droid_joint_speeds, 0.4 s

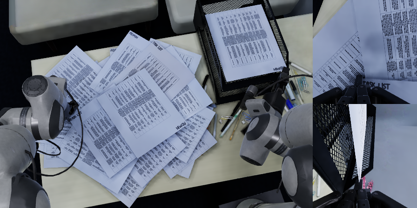R joints -8 4 -6 -166 -151 106 80, 445 -534 175, 75 -65 -11, 14 -1 99, 1. L joints 4 23 -10 -131 8 152 -37, 523 242 32, 0 -1 -100, 39 -92 0, 0. Camera 145 4 1261, 27 -7 -96, -27 -96 0

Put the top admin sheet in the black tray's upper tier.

[0.00, 0.07, 0.01, 0.02, 0.01, -0.02, -0.01, 1.00, 0.00, 0.00, 0.00, 0.00, 0.00, 0.00, 0.00, 1.00]
